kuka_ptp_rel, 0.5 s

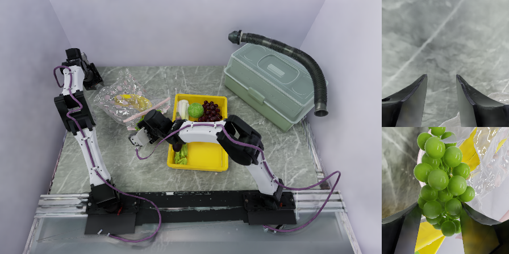R joints 61 125 87 -2 13 -80, 342 162 78, 56 54 -63, 44 45 78, 50. L joints 18 145 132 -45 9 -13, 569 451 52, 54 1 -84, 40 -88 25, 40. Camera -206 22 942, 51 -2 -86, -2 -100 1

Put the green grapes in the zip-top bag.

R: PTP_REL {A1 -0.25, A2 2.67, A3 1.34, A4 3.69, A5 -0.53, A6 -1.01}
R: GRIP(8.7)
L: GRIP(40.0)
